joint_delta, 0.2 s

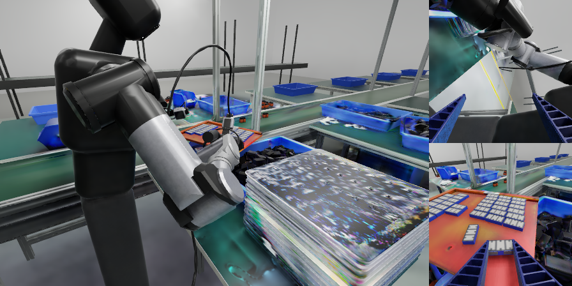R joints -29 -41 45 -113 -8 22 -55, 461 18 176, 70 68 -22, 70 -72 0, 37. L joints -12 76 -35 -142 124 29 95, 174 -1 255, 1 -96 -27, -34 -25 91, 103. Camera -85 -690 556, 50 77 -40, 84 -54 0

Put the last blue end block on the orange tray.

R495510502516501495499489
